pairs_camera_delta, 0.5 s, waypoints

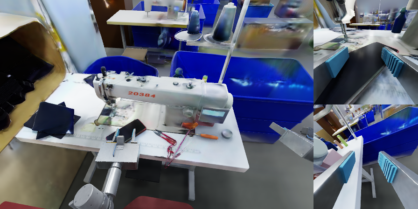R 464 92 563, -2 -37 93, 91 38 17, 44. L -136 123 659, 3 -55 83, 100 2 -2, 65. Base. Head 9 46. Camera 586, 0 -70 -71

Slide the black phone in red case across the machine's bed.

R: position x=+0 y=+0 z=+0 grip=+1 | L: position x=-16 y=+16 z=-15 rotation rx=+0.0 ry=-0.2 rz=-0.2 grip=-1 | base forward=+0 left=+0 turn_left=+0.0 | head pan=-0.1 tilt=-0.1
